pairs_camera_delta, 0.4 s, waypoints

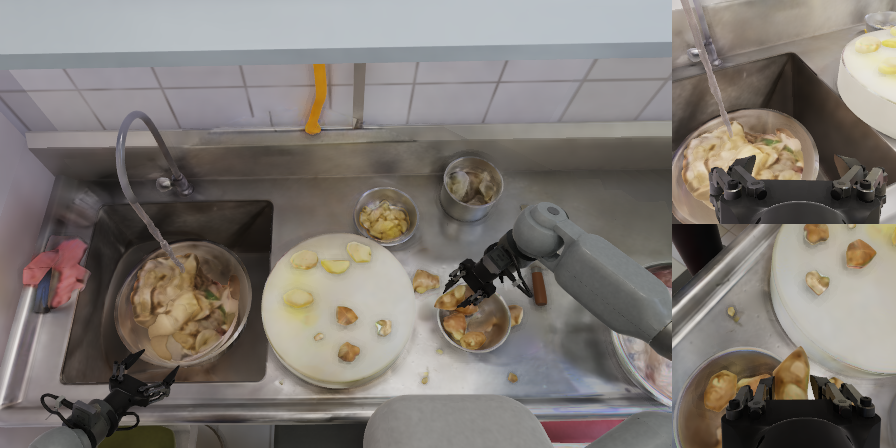R 267 172 1158, -35 54 76, -61 -75 26, 42. L -388 299 1110, 31 -39 87, 92 36 -17, 89. Camera 1255, -1 -45 -89

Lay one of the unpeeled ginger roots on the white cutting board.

R: position x=-111 y=-4 z=+18 rotation rx=-7.8 ry=-18.8 rz=+6.3 grip=-42
